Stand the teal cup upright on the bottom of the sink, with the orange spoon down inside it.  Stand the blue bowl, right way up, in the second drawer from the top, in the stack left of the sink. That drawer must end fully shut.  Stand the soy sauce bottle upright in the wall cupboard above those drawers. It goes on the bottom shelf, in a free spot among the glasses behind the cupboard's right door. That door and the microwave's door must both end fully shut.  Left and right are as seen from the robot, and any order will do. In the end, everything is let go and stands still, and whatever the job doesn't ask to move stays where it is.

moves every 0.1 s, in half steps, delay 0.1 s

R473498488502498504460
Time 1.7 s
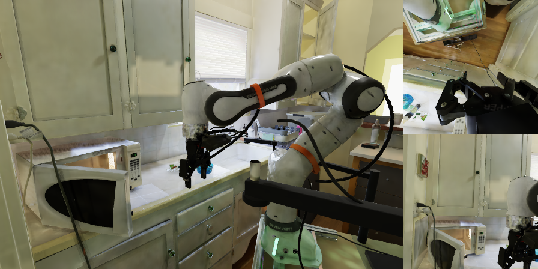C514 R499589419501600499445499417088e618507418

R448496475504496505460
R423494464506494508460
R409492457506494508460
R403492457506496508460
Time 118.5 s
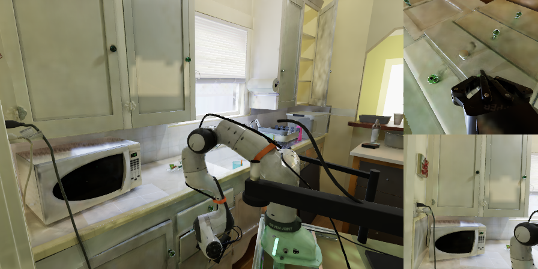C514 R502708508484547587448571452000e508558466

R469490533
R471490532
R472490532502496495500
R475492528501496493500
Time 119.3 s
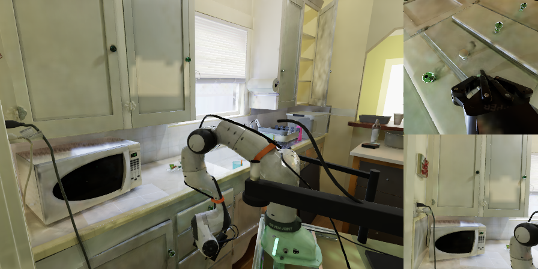C514 R498708512484546587447570453000e509558467

R479490527501496493500
R479488527501496493500
R479488527501498493500
R479488527502498495500
R479488527502498495500
R479488527502498495500
R479488527502498495500
R495480504502498495500
R512470482502498495500
R531444456502498495540
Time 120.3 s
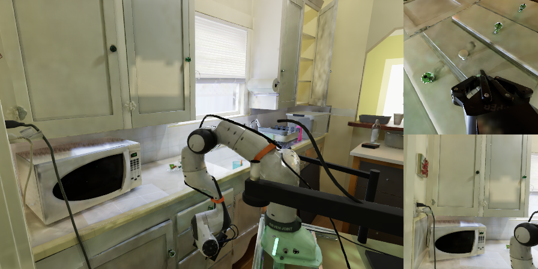C514 R498708512484547587447570452000e509558467

R548420431502498495540
R564390411502498495540
R569366402503500497540
R553384431504500498540
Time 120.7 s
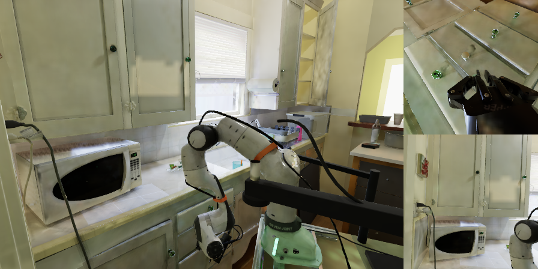C514 R503703502483548586449571451026e509553464

R537410464504500498540
R523438492504500498540
R519458505504502498539
R518470507503504497529
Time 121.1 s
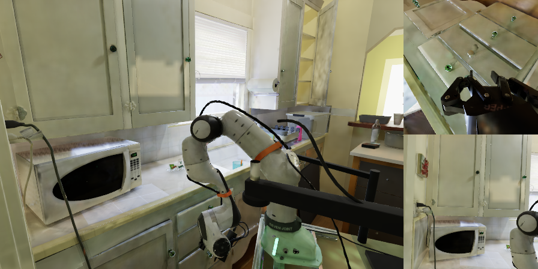C514 R507694495482548586450571450058e510544459

R516474506503504497520
R511476506503504497511
R506482504
R503488501
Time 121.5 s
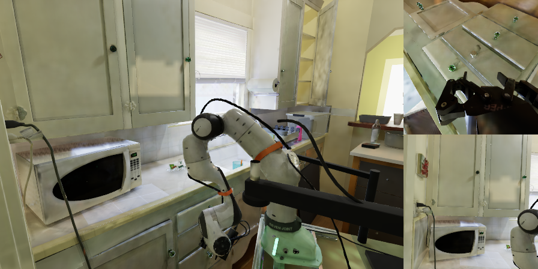C514 R509691496484547587449571452088e511542458

R500496500
hold
R497506499
R499508498
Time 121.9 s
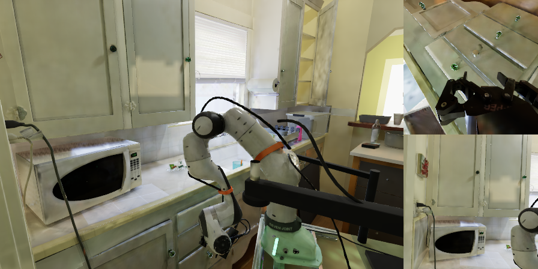C514 R509689496484546587449572453088e512541457

R499508498
R498506501
R498506501
R496504502
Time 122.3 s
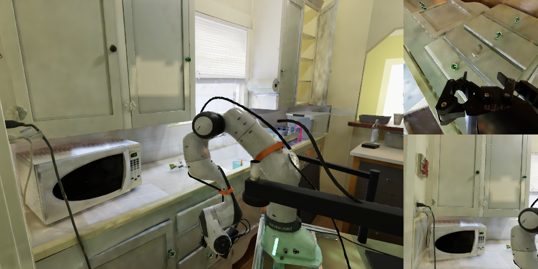C514 R509690496484546587450572452088e512541457

R496504502
hold
hold
hold
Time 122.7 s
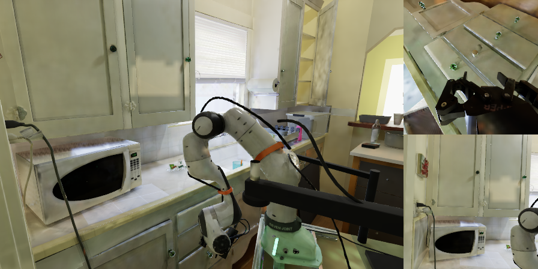C514 R508690496484547587450572452088e512541457

hold
hold
hold
hold
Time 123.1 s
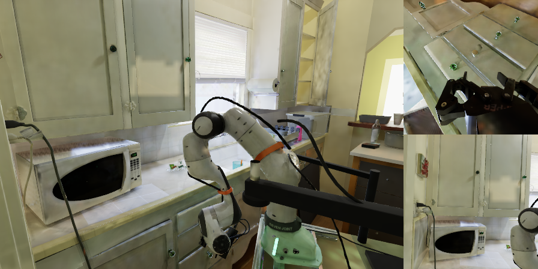C514 R508690496484547587450572452088e512541457

hold
hold
hold
hold
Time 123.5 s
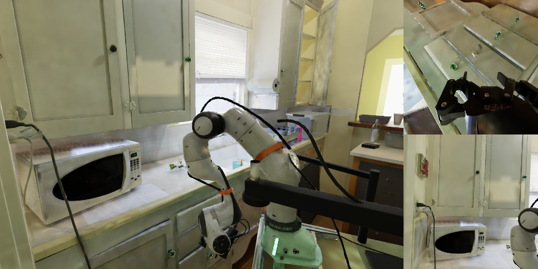C514 R508690496484547587450572452088e512541457

hold
hold
hold
hold
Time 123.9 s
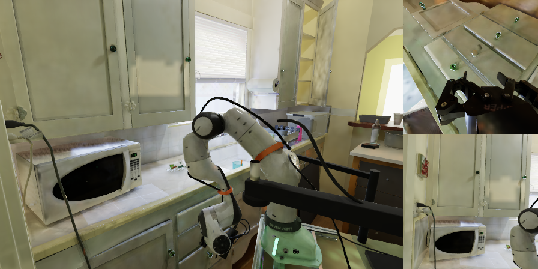C514 R509690496484547587450572452088e512541457

done
